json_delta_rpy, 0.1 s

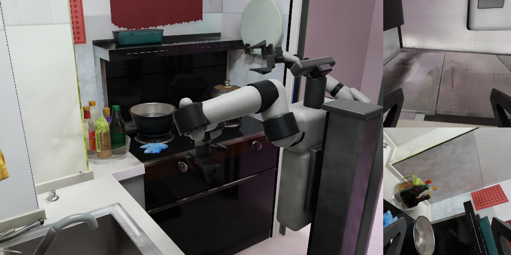R 466 -183 490, 48 88 -4, 34 -14 93, 89. L 356 173 96, 4 -1 -100, -100 3 -4, 89. Base. Camera -563 939 725, 74 -58 -34, -61 -79 0

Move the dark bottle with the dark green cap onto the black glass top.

{"right": {"position": {"x": 9.9, "y": 4.1, "z": 4.3}, "rotation": {"roll": 3.9, "pitch": 2.3, "yaw": 0.6}}}
